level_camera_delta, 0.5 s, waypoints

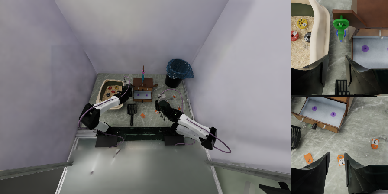R 145 787 385, -28 51 81, 94 0 33, 35. L -143 811 526, -4 54 84, 100 4 2, 36. Camera 957, 4 86 50, 100 -4 0

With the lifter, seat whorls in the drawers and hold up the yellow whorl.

R500500500500500500499 L511482512507505495500
